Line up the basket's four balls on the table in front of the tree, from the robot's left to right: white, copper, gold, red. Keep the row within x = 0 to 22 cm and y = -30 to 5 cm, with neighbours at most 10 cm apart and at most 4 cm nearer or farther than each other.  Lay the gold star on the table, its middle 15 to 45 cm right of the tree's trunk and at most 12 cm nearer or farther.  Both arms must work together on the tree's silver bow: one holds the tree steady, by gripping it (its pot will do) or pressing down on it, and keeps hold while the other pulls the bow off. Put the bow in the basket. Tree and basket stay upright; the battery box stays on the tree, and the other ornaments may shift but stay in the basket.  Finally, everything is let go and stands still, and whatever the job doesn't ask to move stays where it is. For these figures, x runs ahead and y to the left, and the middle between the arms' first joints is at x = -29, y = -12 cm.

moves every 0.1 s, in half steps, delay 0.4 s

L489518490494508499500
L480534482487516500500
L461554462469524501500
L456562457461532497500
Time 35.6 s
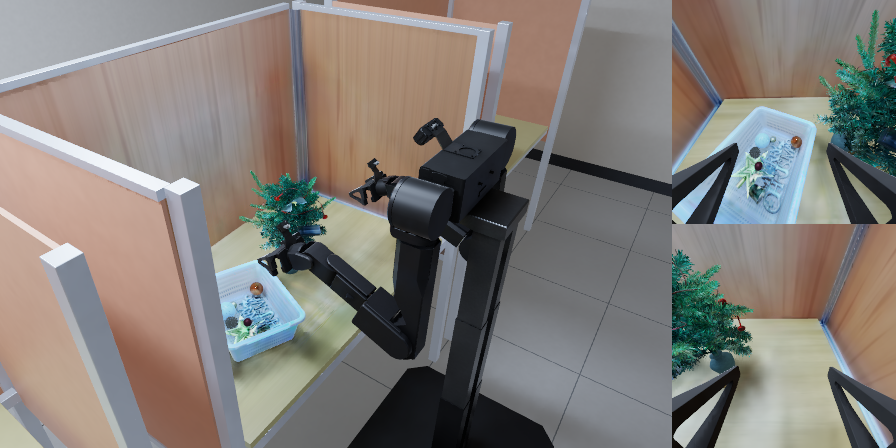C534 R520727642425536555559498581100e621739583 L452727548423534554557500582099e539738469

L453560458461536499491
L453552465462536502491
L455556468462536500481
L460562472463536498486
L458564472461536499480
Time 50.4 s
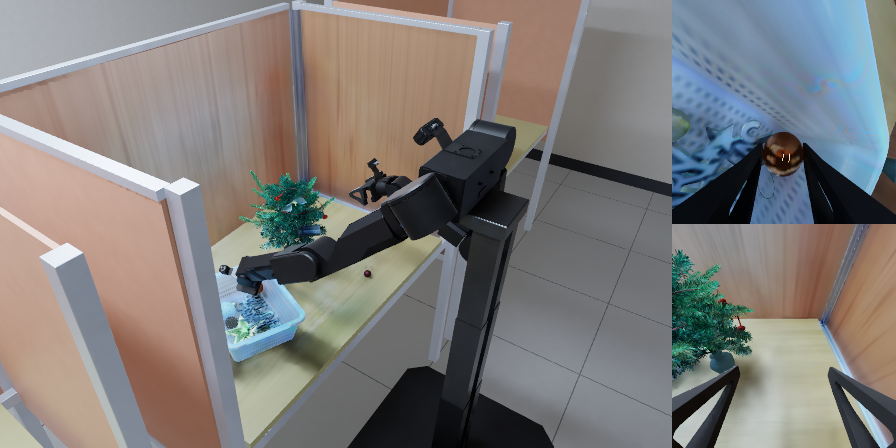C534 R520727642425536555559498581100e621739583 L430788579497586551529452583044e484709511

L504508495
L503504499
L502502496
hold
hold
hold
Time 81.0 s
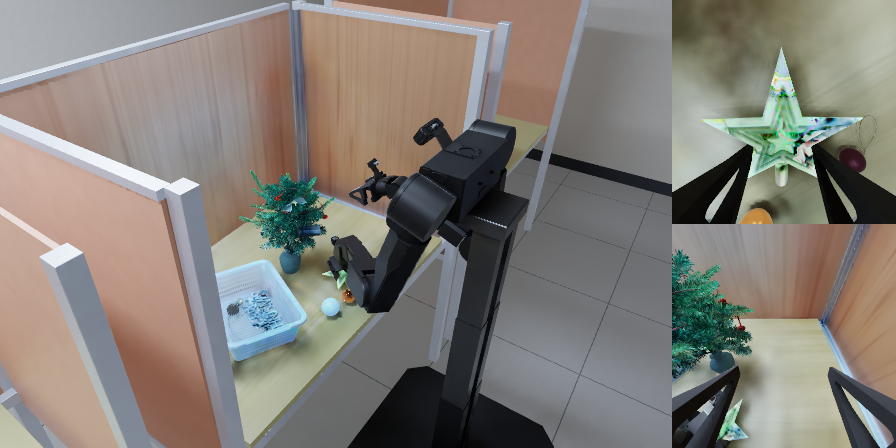C534 R520727642425536555559498581099e621739583 L508794600495597526591494540066e522734511

L500500500500500500535
L500500500500500500535
L500500500500500500527
L500500500500500500507
hold
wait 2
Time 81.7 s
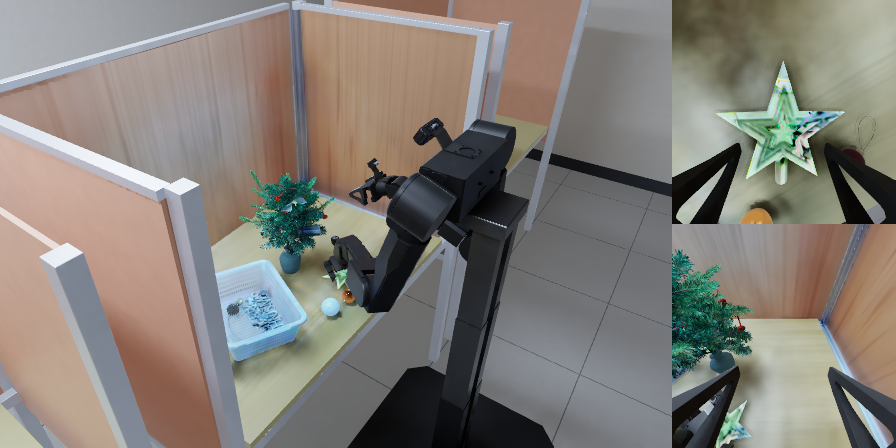C534 R520727642425536555559498581099e621739583 L508794600495596526591494540099e522734511

L499466497501500503500
L498432495
L506392483518502519500
L515378463525502532500
L504398420524502529500e496518386
L475410407522502528500e477506379
L431418402519502531487
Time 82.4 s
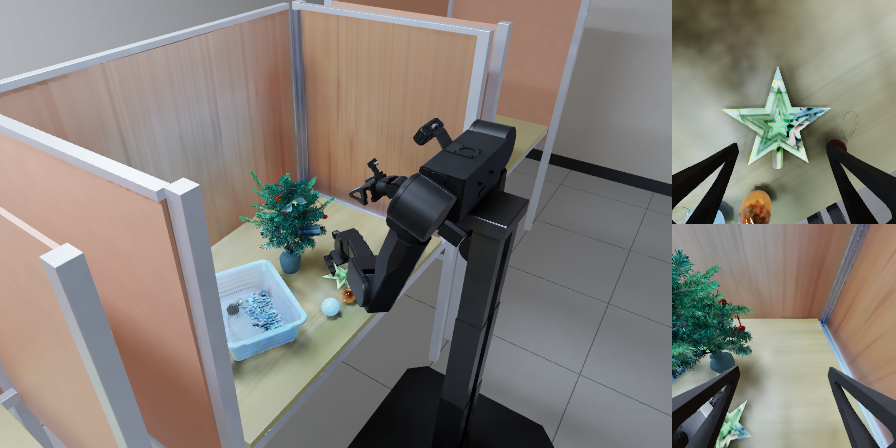C534 R520727642425536555559498581099e621739583 L507781602489595528592498540099e521734507

L419428405518500528487
L404450407512498521480
L396460407509496519488
R499522479494500493500 L383472414502496519481
R495544458489498486500 L380478422500496515488
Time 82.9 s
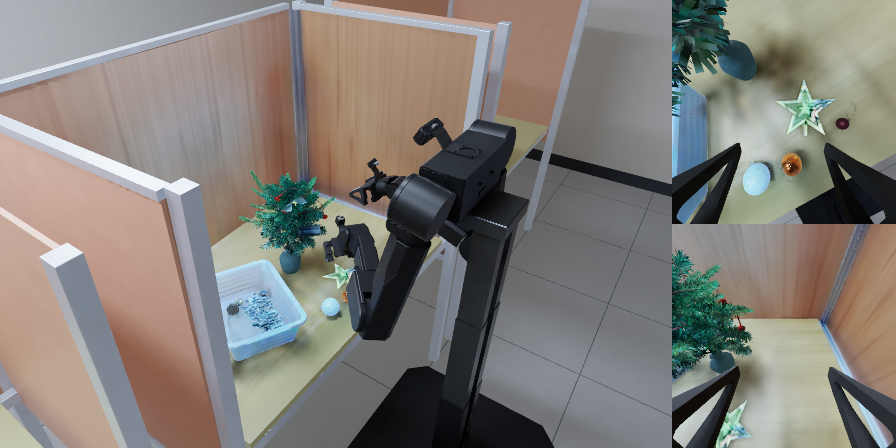C534 R520727642425536555559498581099e621739583 L499760583467583544591515539085e516734485

R487574423483494479500 L368490432494496513481
R485600405478494472500 L357492442492496512488
R485614400473494468494 L349514449484492510493e447460486
R484614402475494468494 L353532451480492506500e449464500
R482614406477494469492 L359552467480492500500
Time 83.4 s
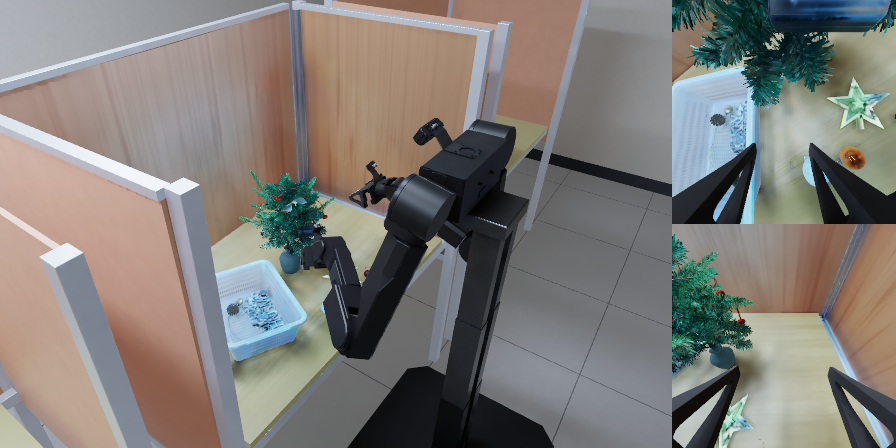C534 R519733636428544554558496581099e620740580 L474755566458577548589524539053e505726468

R483620404473492468500e482502481 L359562472476492500500
R483612413476492471500e479502497 L375576479473492496500
R480602424480492473500 L400586491472496494500
R483588448485496475500 L434586500481496493500
R473568459488496483500 L455578507487496494500
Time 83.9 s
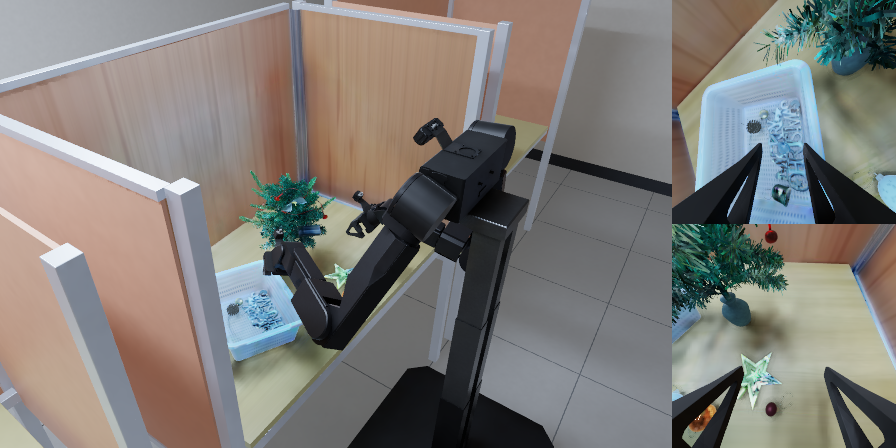C534 R516759615442572540555499583088e615741570 L441761561454581537587533536046e491718470

R473546477490496489500e470500532 L471564495491496496500
R480538491492496489500e475500544 L476548491495496497500
R486518502501494494500 L485526489
R498510508 L493512490
R501504503 L497500496
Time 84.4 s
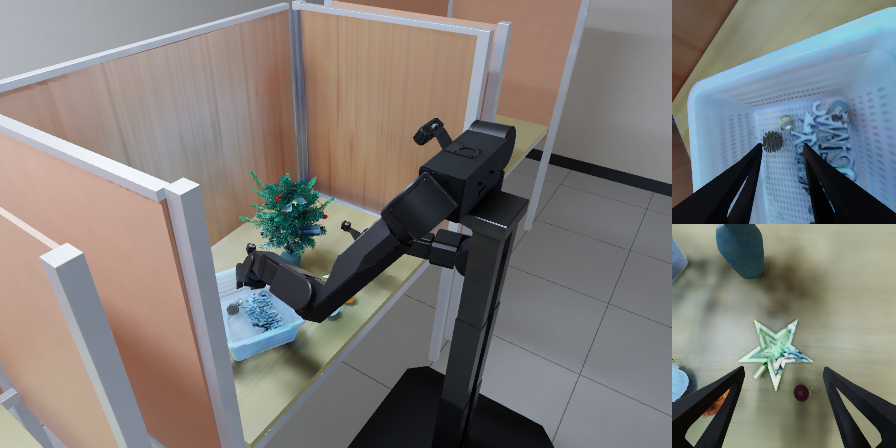C534 R512779602455586526554502584088e610741569 L424778563456586527588535532046e483712484

hold
R499504502
R499504502
hold
hold
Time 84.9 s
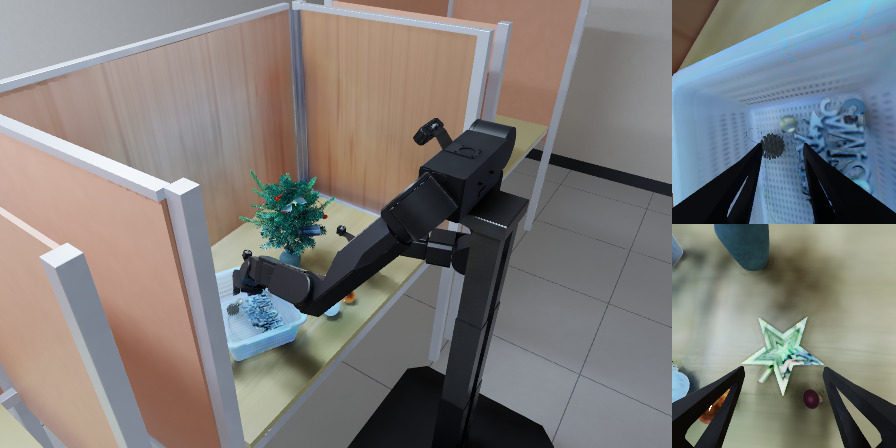C534 R511781602457587525552501586088e608741572 L422781562457587525588534533046e482711488

hold
hold
hold
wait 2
R487522505 L492524507502496496500
R475546510 L483548517506494492500
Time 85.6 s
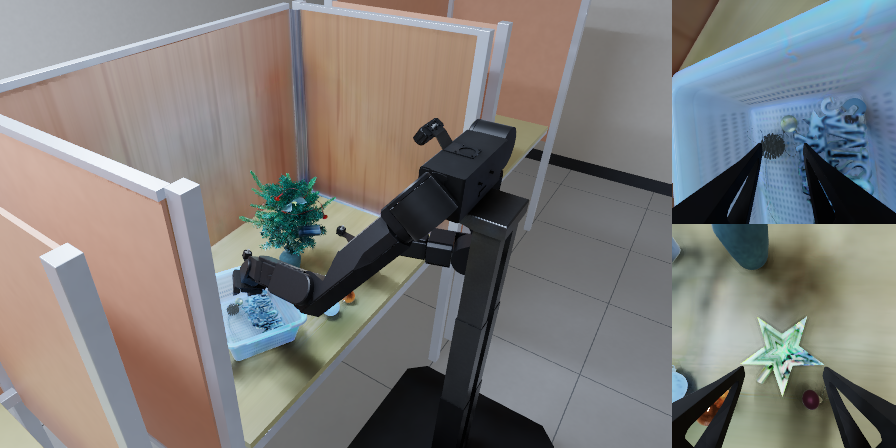C534 R511781602457587525552501586088e606741573 L422781562457586525588535533046e481710491

R470564512499498497500 L484564515502494490500
R473570511e462494533 L487568505497494492500
R483558508e470494532 L489556490494494495500
R489542504501498494500 L493542481492492494500
R496528503 L503528484495496496472
R496520500 L510520487495496497472
R495508497 L510514493496498498486
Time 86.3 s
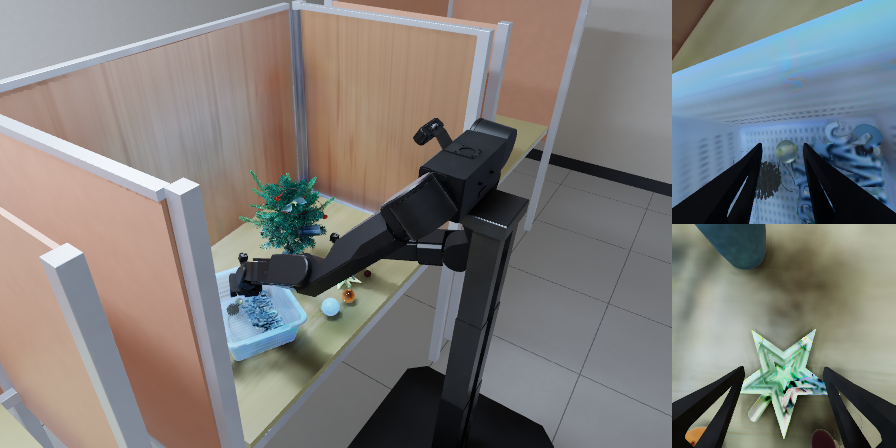C534 R503793605456586525551501586088e601740578 L417791568458586530588530536046e480706503

R496502494e497498507 L511512496499500497493
R499502493e499498506 L512514497499500497493
R500502496 L512514497499500497493
L512514497
L510510498
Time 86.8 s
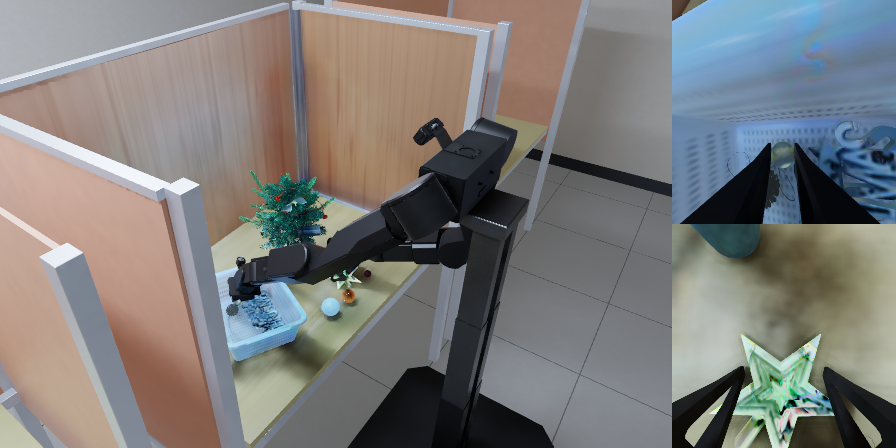C534 R502797606457587525552500586088e598740581 L416793567459587527588530537025e479704509

L508508497
L507508499
L507508499
L508508497
L508508497
L507508499
L507506499
L507508499
L507506499
L505506498
L505506498
L505506498
R500500500500500500460 L508470497502500501490
R500500500500500500460 L509434495504500502490
R513470501500500500475 L518388495521506516490
R525440503500500500482 L500338485530502530490
R535416547504498506482e556496541 L535318492536504532490
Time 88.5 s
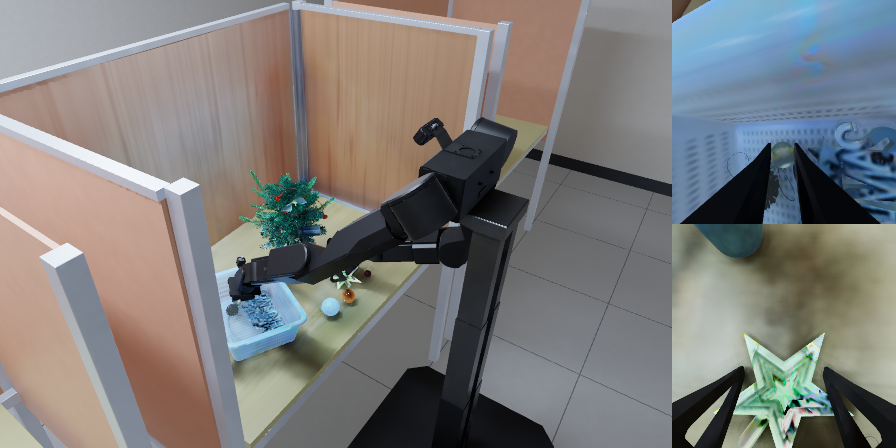C534 R502797606457587525551500586073e599740582 L419793567460589523588530537025e480706505

R539412582503494508482e558488569 L577316496538506533490
R524432624508494506490 L617332491535508530490e568540360
R502452633506496507490 L639344481531508528490e576536370
R478466631504496506490 L651360484526506525490
R480482632505500504490 L658376492521508521490
